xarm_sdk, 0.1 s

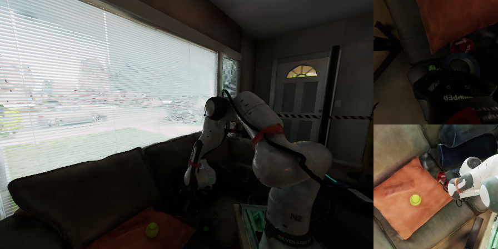R 318 -375 138, 6 8 -100, 71 -70 -1, 20. Camera 245 458 833, 15 -97 -17, -99 -15 -1
arm.set_servo_cartesian([318.1, -375.0, 138.2, -179.2, -5.4, 45.3])
arm.set_gripper_position(198)

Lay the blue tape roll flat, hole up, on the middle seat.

arm.set_servo_cartesian([287.1, -386.6, 138.9, -179.5, -10.1, 44.9])
arm.set_gripper_position(6)
